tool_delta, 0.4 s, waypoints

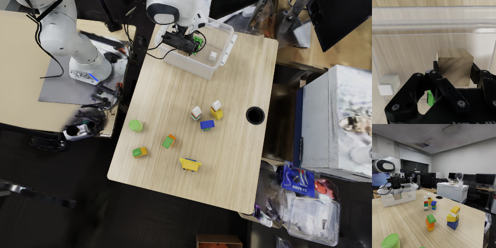R -5 806 550, -1 100 0, -91 -1 42, 53. Camera 876, 0 98 22, 100 0 0

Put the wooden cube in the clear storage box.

R499501516501500500460
